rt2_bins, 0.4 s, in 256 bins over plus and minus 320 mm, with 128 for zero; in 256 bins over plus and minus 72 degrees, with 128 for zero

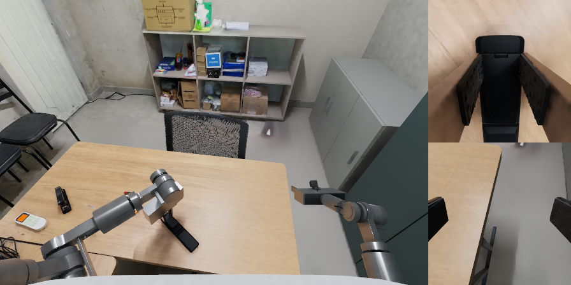R 607 -415 108, 74 2 -68, 2 -100 -1, 94. L 506 207 46, 7 8 -99, 74 -67 0, 30. Base. Camera 61 1 901, 74 0 -68, 0 -100 0

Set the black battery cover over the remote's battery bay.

0 128 128 128 128 128 128 0 128 128 126 128 128 128 203 128 128 128
